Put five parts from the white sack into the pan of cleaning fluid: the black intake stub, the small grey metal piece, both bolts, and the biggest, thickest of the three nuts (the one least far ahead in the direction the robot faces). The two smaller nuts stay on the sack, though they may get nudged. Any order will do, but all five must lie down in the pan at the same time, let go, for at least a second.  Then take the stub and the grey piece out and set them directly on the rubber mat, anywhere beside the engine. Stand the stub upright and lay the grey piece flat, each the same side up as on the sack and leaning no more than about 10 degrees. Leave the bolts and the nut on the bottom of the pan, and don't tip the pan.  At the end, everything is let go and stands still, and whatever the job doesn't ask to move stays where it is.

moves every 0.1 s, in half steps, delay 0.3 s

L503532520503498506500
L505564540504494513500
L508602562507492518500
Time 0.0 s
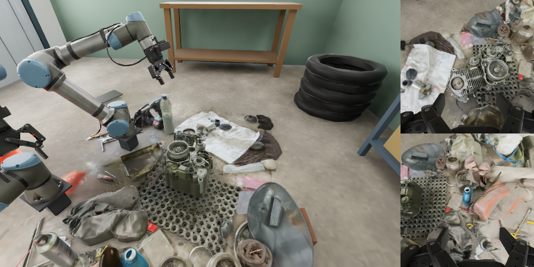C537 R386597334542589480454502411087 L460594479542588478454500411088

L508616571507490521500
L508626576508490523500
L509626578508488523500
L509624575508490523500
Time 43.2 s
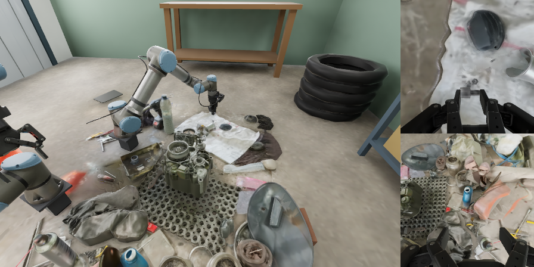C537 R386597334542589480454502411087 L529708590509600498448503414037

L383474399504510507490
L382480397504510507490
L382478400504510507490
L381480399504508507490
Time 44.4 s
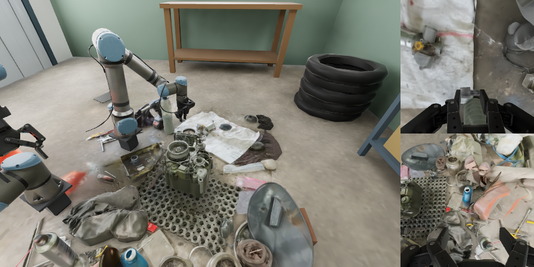C537 R386597334542589480454502411087 L466691535497600504435501424037

L382506394514516511490
L383512393518520516490
L385518394518520516490
L388528394518520516490
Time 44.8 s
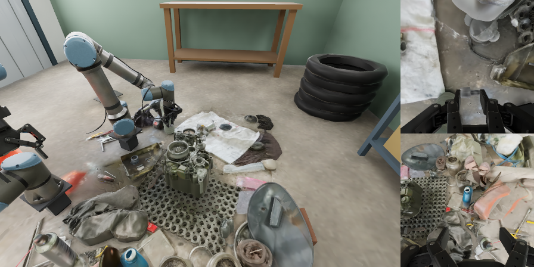C537 R386597334542589480454502411087 L444690517492599508430500429037

L389536396520520514490
L398558402518518516490
L402578409517518514490
L428602433508510509490
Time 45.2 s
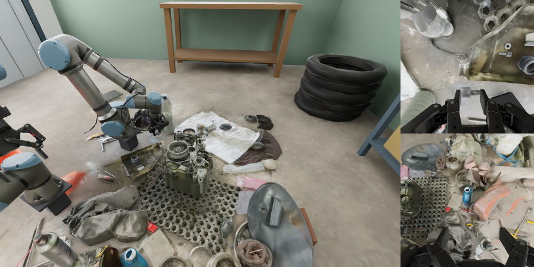C537 R386597334542589480454502411087 L424693497484597521421501438037

L448612453504506501490
L475602480
L486582491
L497556500
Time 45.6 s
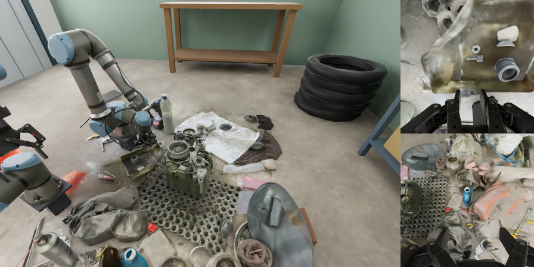C537 R386597334542589480454502411087 L408708482480593531416500446037

L497542500
L499522501501500501514
L497510503501500501509
L499502501500500500509
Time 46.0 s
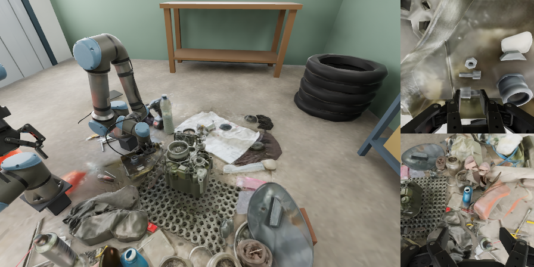C537 R386597334542589480454502411087 L406722480481593531416501446037

L499500499500500500506
hold
hold
hold
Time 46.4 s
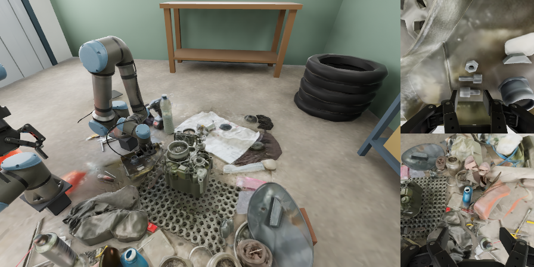C537 R386597334542589480454502411087 L406724480480593531416501446047

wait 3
L499474501
L499448501503500503500
L493420476507500504508
L488414448508500506508
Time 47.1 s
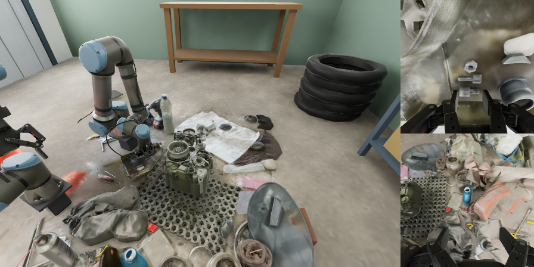C537 R386597334542589480454502411087 L406724480480593531416500446046

L477446414508500506508
L471484399507500504500
L472510412507500504500
L479508433
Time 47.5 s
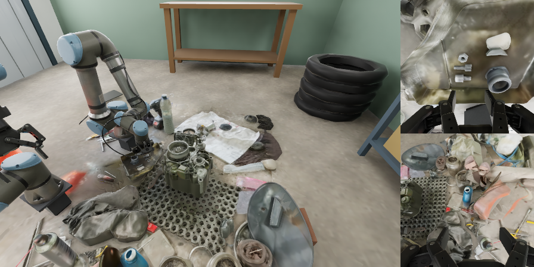C537 R386597334542589480454502411087 L404711474477591535416500446054

L490504467
L496502484
hold
hold
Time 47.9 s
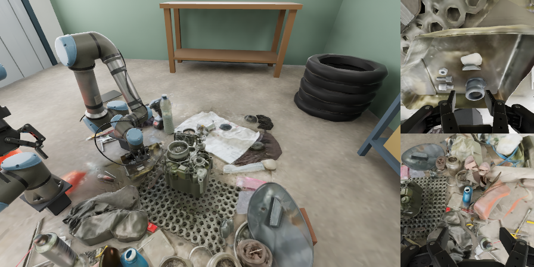C537 R386597334542589480454502411087 L399711460475589538416500446054

hold
L500528500501502501500
L500556503501504501500
L500572503
L499566504500504500500
L500548503
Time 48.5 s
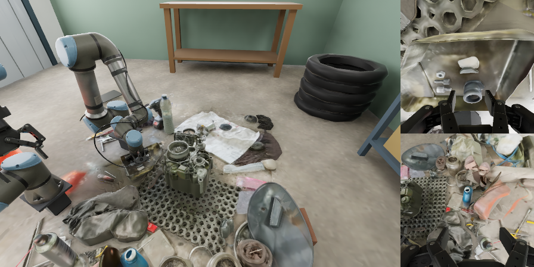C537 R386597334542589480454502411087 L399714459475589539416500446054

L499534504
L499514501500500500460
L499508501500500500460
L499502501500500500460
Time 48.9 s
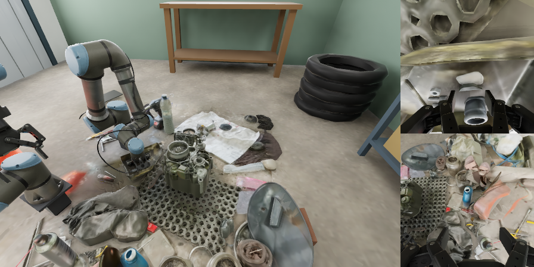C537 R386597334542589480454502411087 L400724459476589539414500448054

L499502501500500500460
L499500501500500500460
L499500501501500501460
L499474501
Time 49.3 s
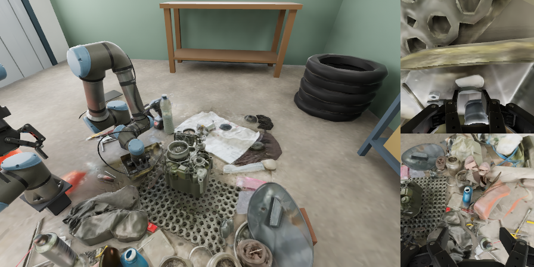C537 R386597334542589480454502411087 L400726459476589539414500448042

L500448500
L506406489
L509386480
L519376445500504497490
